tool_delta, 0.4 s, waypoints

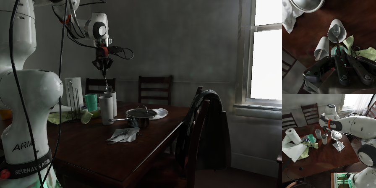R -235 98 1169, -6 96 27, -85 9 -52, 13. Camera 430, -1 20 98, 100 5 0

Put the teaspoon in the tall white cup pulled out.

R483496502492489508488
